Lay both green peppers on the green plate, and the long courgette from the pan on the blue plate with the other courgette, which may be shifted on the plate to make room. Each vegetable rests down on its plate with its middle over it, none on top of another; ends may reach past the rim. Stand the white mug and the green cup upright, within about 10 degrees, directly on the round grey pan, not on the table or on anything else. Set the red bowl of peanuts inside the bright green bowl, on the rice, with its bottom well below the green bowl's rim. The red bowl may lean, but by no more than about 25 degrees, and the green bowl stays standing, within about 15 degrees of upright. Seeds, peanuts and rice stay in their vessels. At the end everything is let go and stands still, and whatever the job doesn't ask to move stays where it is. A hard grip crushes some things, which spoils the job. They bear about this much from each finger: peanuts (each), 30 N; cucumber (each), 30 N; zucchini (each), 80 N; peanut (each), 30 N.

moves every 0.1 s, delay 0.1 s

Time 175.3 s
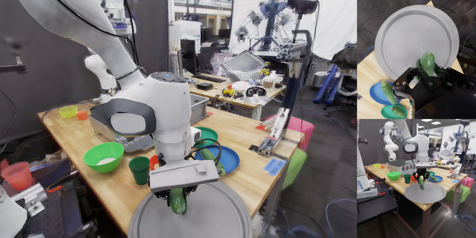C526 R494612333500600499401500484041e417460334

hold
hold
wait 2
R501492505500499501490
R503485509499499502490
R529484527497499500490
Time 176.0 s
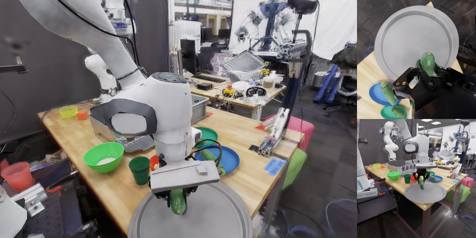C526 R494612333499600499401499483041e418460334

R554484544495498497490
R572487558493498496490
R580495565491498497490
R582502566489498498490
R584506564488497498490
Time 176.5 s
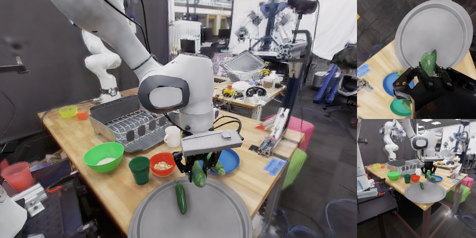C526 R513604349502600493402500481041e421465341

R585508563488497498490
R587507563489497497490
R579519557491498497490
R571531551492498496490
R552545536495498496490
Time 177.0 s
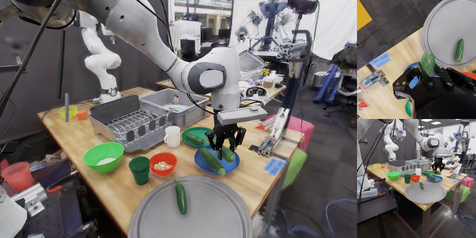C526 R537604370504598482402500478041e433482354

R538554524497499496490
R523548514499499497490
R516536509
R513521509501499497490
R512511511502499497490
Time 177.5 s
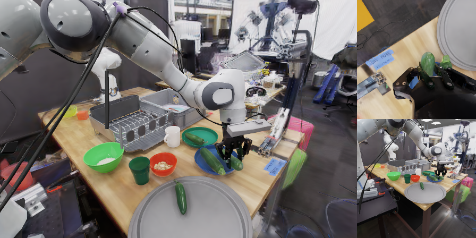C526 R548621376506597476403501477041e442503360

R504505511502499499490
R497504509501499501490
R496504508
R496504508
R496503508
R496503508
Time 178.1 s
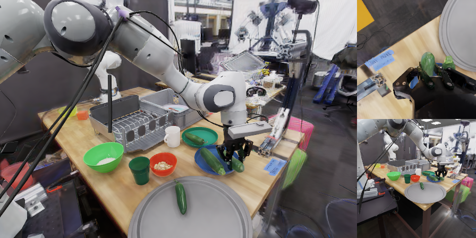C526 R549622376506597476403501477041e443505359

R497503508501499500514
R499502506501500500508
R500501503501500499508
hold
hold
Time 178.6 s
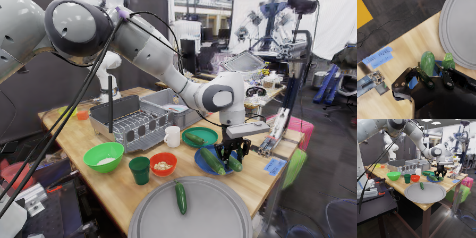C526 R547623378505597477403500476049e443505360

hold
hold
hold
hold
hold
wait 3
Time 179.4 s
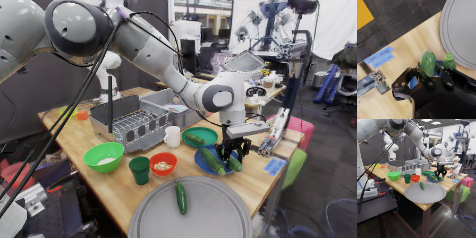C526 R548623379507597478403501476049e443505360

hold
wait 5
R494488501499500502500
R489476502499500503500
R480461502500500504515
R470449499501501504515
